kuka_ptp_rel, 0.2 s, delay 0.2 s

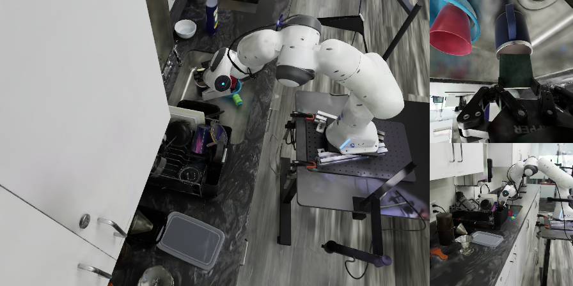R joints 11 55 -36 -101 -87 164 145, 652 -311 19, 34 -72 -61, 92 40 4, 61. Camera 472 771 1187, 6 -50 -86, -99 -12 0

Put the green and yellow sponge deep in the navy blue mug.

PTP_REL {A1 -0.08, A2 0.86, A3 0.12, A4 0.52, A5 -0.26, A6 0.00, A7 0.74}
GRIP(20.4)
